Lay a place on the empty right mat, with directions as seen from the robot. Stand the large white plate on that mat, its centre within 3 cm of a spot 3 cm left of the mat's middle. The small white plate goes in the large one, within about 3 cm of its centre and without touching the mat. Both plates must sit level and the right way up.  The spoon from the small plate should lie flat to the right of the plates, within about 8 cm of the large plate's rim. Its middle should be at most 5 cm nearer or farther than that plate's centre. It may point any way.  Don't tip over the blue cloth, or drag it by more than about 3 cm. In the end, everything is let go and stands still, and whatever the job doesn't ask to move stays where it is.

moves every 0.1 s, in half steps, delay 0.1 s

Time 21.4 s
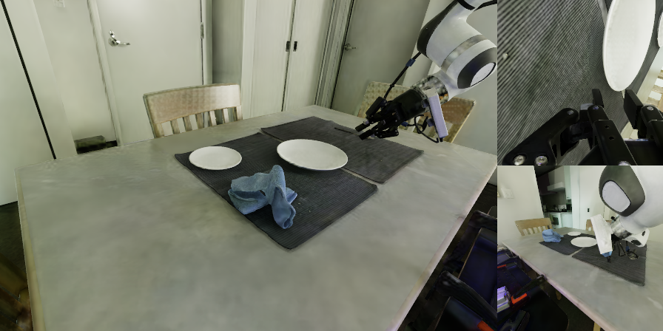C528 R588564424420559498441420494028e649433351

R482514453496512509500
R483512465497508505500
R490508484498508500500
R496508493500508498500
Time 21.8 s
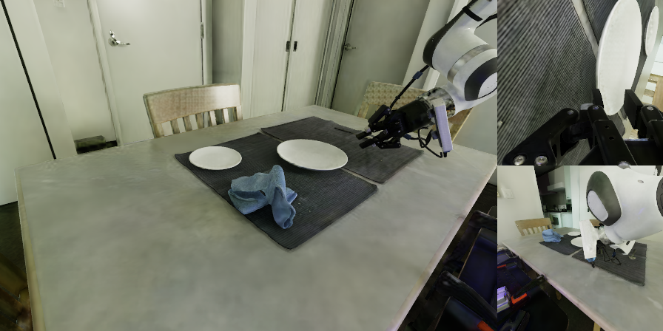C528 R584566415416554497446416499028e651433351

R500508498502510498500
R502510498502510498500
R502514498501510496500
R502516498501510496500
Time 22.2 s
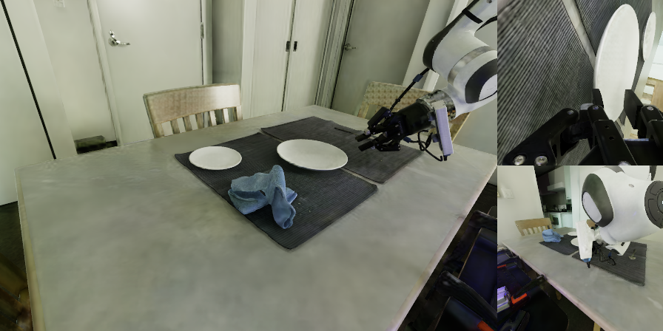C528 R583566411415553497447415499028e651432350

R502516500501510496500
R502516502501508494500
R506514507501508494500
R509512512503510493500
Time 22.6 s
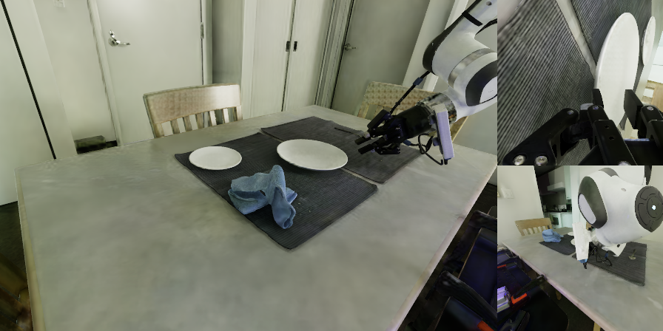C528 R582567409415552497448415499028e651432350

R510510516503510493500
R510510516501510494500
R510508516501510494500
R510508516501510494500
